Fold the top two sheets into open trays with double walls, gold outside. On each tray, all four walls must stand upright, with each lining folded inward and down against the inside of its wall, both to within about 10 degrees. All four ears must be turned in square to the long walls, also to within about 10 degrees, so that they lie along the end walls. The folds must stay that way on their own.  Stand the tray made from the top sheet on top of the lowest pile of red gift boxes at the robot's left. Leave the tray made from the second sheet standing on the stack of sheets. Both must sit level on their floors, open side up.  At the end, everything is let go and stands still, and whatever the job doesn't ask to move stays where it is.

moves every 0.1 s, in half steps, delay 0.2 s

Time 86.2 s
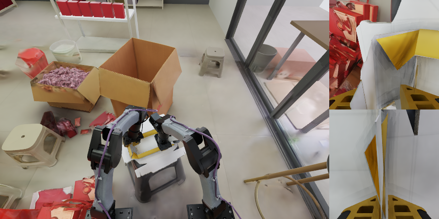C551 R498706343497600497538499407003 L452700343473594480587533536027

L484482504
L484482504
L486482504
L488482505
L490484505
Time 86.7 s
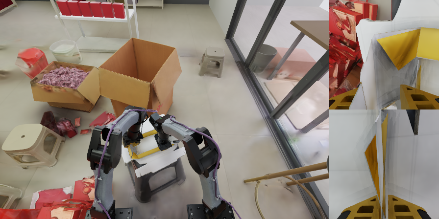C551 R498706343496600497538499407003 L452700343473594480587533536027

L493488504
L493494502
L494496500
L494496500
L496498501
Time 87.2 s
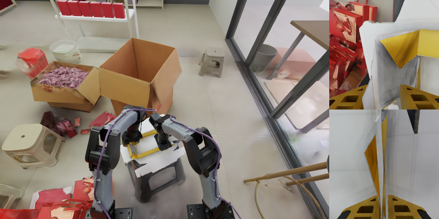C551 R498706343496600497538498407003 L451698343473595482588532536027

L496498501
hold
hold
hold
hold
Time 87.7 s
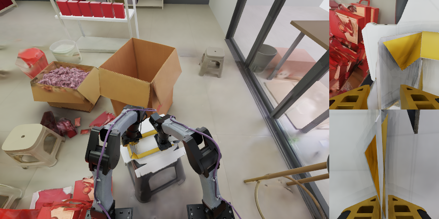C551 R498706343496600497538498407003 L451698344472594482587533536027

hold
L524496518515506463519
L546494535533514424519
L550490534539512410521
L554486535541512410512
L556494537540514414523
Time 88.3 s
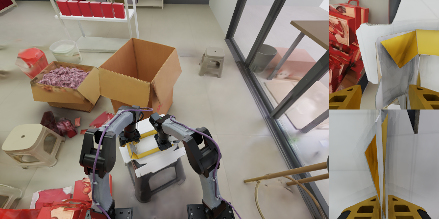C551 R498706343496600497538498407003 L450696344492599491592510538051

L555502533540516416517
L543510530538512422520
L533510531541510425513
L530524524533508433507
L528538519525506438500
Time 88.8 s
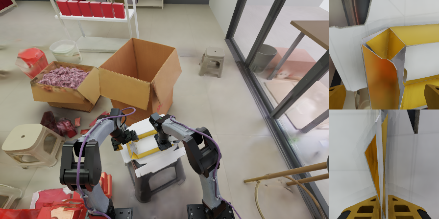C551 R498706343496600497538498407003 L452698344534594507587466536085

L528530519519502451500
L527528514512500460500
L540516520506500473494
L553508526501500482494
L551496526497498497500
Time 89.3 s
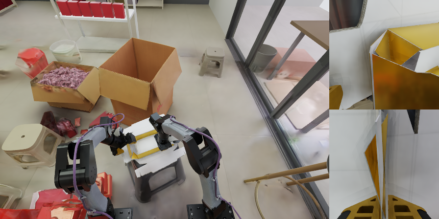C551 R498706343496600497538498407003 L452702344553584515577446535083

L545484524493496510500
L542490527490496520500
L538500526485496523500
L544500521489498516500
L548496521494500507500
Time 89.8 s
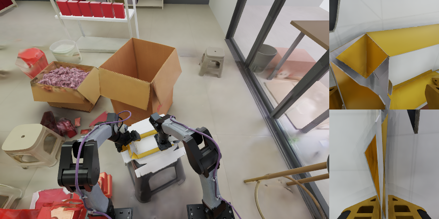C551 R498706343496600497538499407003 L459699347544589514581454535080

L538504513
L528508510
L521512508495500494500
L520512510496500493500
L520512510498500493500
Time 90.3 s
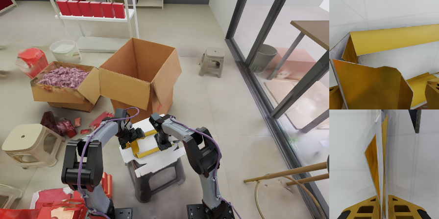C551 R498706343496600497537499407003 L462697349539591513584459535080

L519512512498500493500
L520510510498500493500
L516506509498502493500
L513500506
L511496503
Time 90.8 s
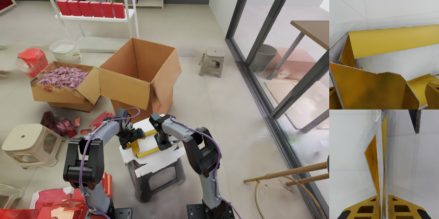C551 R498706343496600497537499407003 L463699349539591510584460537080

L510496503
L508496502
L506498502
hold
hold
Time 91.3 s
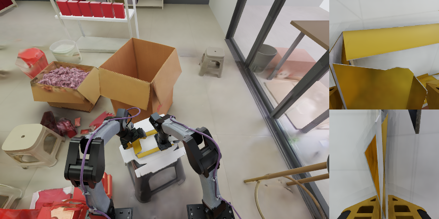C551 R498706343496600497537499407003 L464699349542590510583458537080

hold
hold
hold
L480476475484498526500
L463450449464496552500
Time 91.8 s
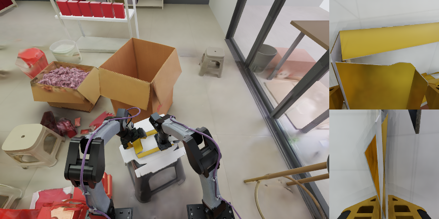C551 R498706343496600497537499407003 L465699349542590510583457537080

L453426455466498559478
L442422456470498558478
L424452452471496556478
L416476452471494556489
L434500462475496549494
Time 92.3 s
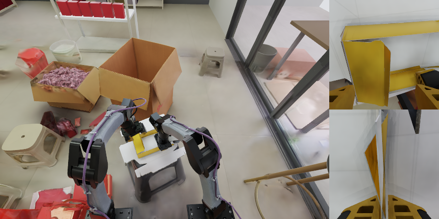C551 R498706343496600497537499407003 L464683350524597505590476537054

L458508473480498540500
L469508478485498529500
L468504480489498524500
L465500479490496520500
L464500481490496518500
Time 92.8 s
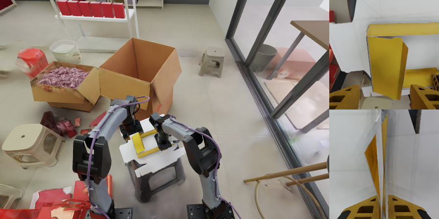C551 R498706343496600497538499407003 L461683349510599498592491538048

L466500481490496518500
L466502481491496516500
L471502485494498515500
L478502489495498511500
L488502492498498508500
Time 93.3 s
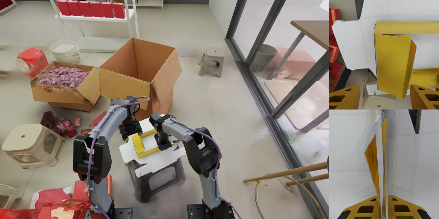C551 R498706343496600497538499407003 L459683347505600495592497538048

L493502496
hold
hold
hold
hold
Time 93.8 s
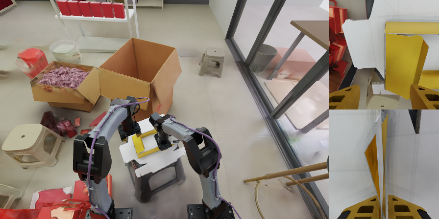C551 R498706343496600497538499407003 L457683347502600494592501539048

L508526507502500499519
L516552517505500497519
L514572517505500497510
L510580522507500496500
L508578521509502497500
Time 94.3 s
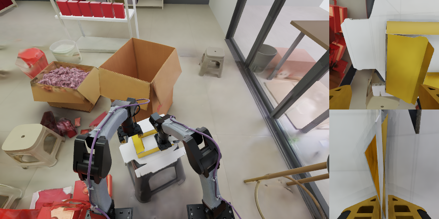C551 R498706343496600497538499407003 L457688346501600493592502540066

L506574521509502497500
L499570518509502497483
L492568514507500498483
L493552510505502497491
L492544506502502499479
